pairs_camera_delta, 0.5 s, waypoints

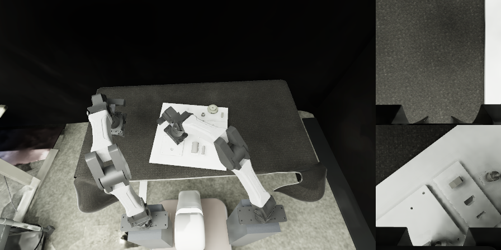R -44 90 1100, -23 30 92, 70 -61 38, 23. L -320 50 1003, 6 20 98, 100 6 -7, 33. Camera 996, -3 -55 -84

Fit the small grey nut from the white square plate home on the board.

R: position x=+0 y=-6 z=-7 rotation rx=+0.4 ry=-0.4 rz=+0.3 grip=+10 | L: position x=+0 y=-1 z=-1 rotation rx=+0.2 ry=-0.1 rz=+0.2 grip=-1
